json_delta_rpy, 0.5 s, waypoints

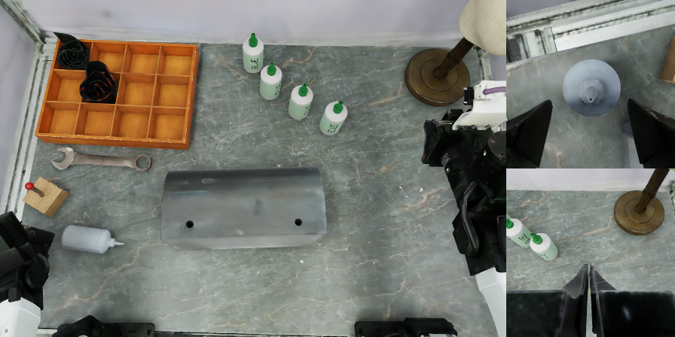R 378 -310 262, 93 -1 -36, -1 -100 1, 0. L 161 467 75, 15 67 -72, 97 -24 -2, 81. Camera 116 2 866, 29 0 -96, -1 -100 0

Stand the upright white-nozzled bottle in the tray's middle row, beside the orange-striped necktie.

{"right": {"position": {"x": 0.0, "y": -0.1, "z": 0.0}}, "left": {"position": {"x": 10.7, "y": 23.0, "z": -24.7}, "rotation": {"roll": 0.4, "pitch": -0.6, "yaw": -1.6}, "grip": 0.97}}
